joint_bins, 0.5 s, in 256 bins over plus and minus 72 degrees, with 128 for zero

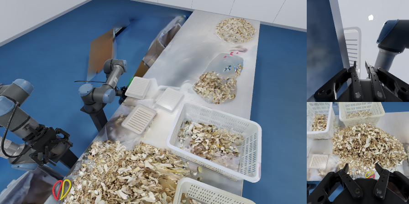R joints -73 -55 -111 -77 83 15, 373 -274 417, 47 0 -88, -3 -100 -1, 87. L joints 17 -185 -86 -175 67 169, 140 565 -27, 40 5 92, -91 -13 40, 32. Camera 837 -349 1102, -27 58 -77, 90 43 0

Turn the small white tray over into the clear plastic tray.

128 128 128 128 128 128 254 126 128 129 127 129 130 93
